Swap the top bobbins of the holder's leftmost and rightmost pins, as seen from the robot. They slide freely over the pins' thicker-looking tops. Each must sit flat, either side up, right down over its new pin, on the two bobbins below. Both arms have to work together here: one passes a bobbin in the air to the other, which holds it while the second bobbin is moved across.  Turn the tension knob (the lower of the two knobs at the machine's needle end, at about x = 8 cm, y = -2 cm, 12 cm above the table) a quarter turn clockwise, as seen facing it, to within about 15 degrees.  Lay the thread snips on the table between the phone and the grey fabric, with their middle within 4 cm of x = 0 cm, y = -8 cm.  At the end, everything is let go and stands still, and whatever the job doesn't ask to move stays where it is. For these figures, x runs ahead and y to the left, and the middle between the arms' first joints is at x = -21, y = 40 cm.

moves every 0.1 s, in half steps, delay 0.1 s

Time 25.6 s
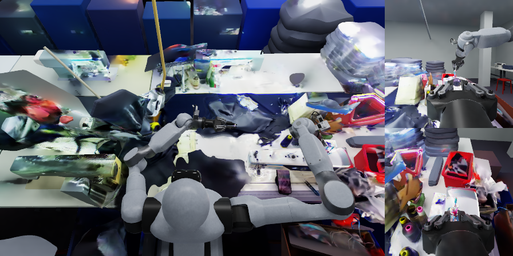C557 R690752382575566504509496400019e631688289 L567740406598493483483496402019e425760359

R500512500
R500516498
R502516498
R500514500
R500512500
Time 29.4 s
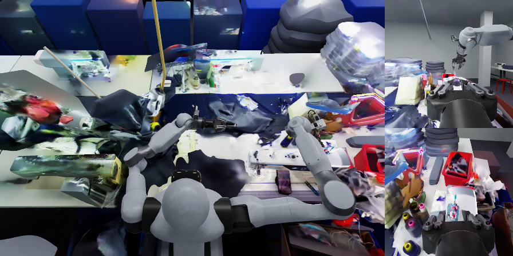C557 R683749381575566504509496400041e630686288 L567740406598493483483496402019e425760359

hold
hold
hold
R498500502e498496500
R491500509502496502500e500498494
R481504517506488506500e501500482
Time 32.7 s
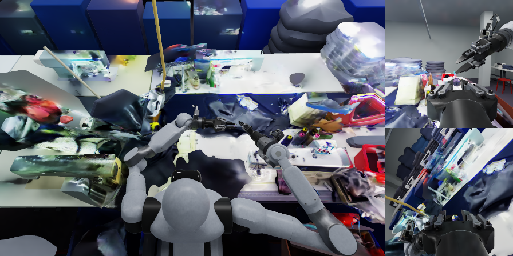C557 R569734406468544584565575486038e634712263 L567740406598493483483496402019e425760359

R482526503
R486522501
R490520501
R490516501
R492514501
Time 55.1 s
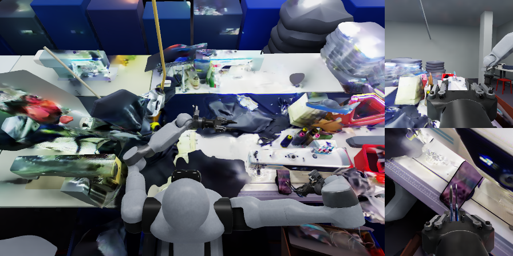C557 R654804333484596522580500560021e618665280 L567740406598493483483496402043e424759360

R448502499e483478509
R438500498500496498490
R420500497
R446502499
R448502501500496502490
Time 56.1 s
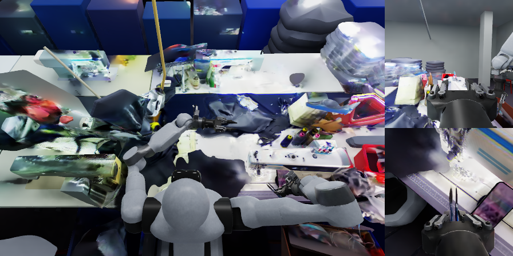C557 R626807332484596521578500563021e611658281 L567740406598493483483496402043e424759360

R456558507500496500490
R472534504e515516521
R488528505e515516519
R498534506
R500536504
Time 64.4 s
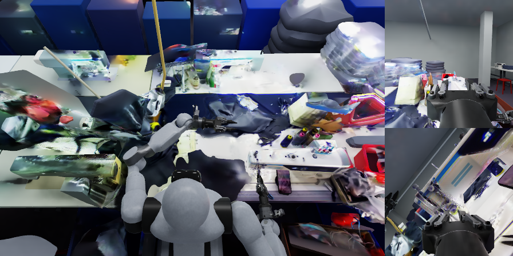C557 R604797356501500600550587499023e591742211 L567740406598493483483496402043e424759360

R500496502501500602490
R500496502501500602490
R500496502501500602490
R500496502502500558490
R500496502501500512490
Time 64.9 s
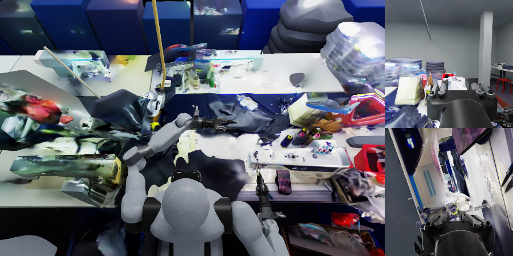C557 R604797356501501600471596499023e593741212 L567740406598493483483496402043e424759360

Re510496505
hold
hold
hold
hold
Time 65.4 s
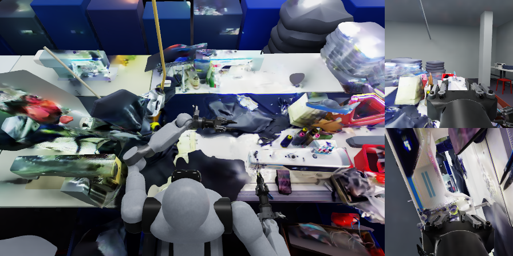C557 R604797356501501600469595499023e594740212 L567740406598493483483496402043e424759360

hold
R500496502502500500516
R500496502502500500516
R500498502502500500513
hold
hold
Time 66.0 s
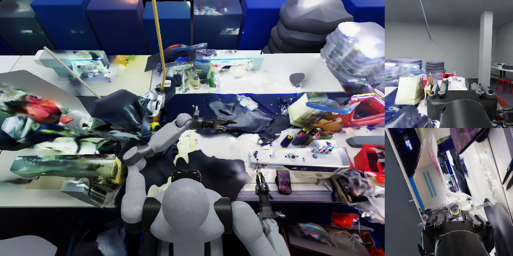C557 R604796357501500600469595500037e594740212 L567740406598493483483496402043e424759360

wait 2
R499494482
R500490470
R502490468
R500490476
R501492480
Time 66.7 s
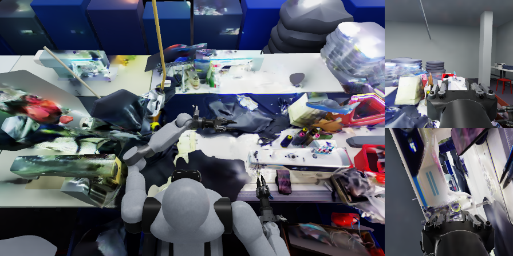C557 R604795351501500600469595500037e592736210 L567740406598493483483496402043e424759360

R501494484
R501494484
R499494486
R501494486e506478500
R501494488e508478501
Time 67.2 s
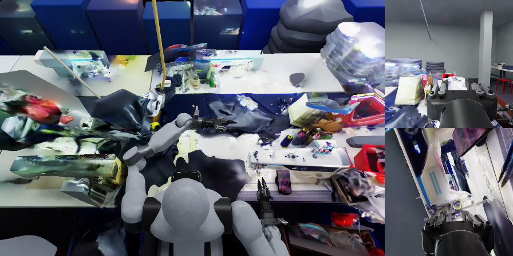C557 R604793347501500600469595500037e590732209 L567740406598493483483496402043e424759360

R499500492
hold
hold
hold
hold
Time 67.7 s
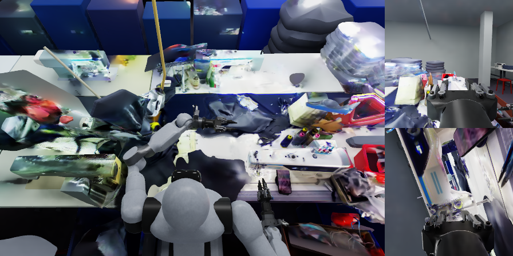C557 R604793347501500600469595500037e591730209 L567740406598493483483496402043e424759360

hold
hold
hold
hold
hold
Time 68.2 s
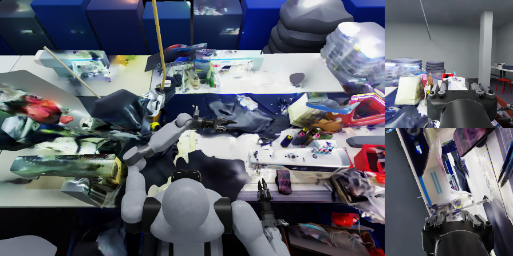C557 R604793346501500600469595500037e591730209 L567740406598493483483496402043e424759360

hold
hold
hold
hold
hold
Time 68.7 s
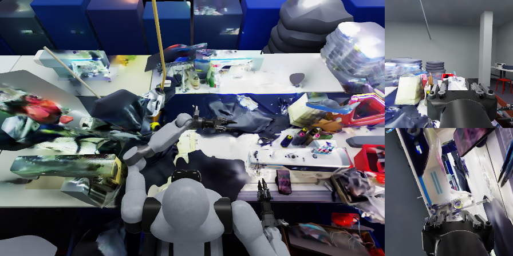C557 R604793346501500600469595500037e591730209 L567740406598493483483496402043e424759360

done
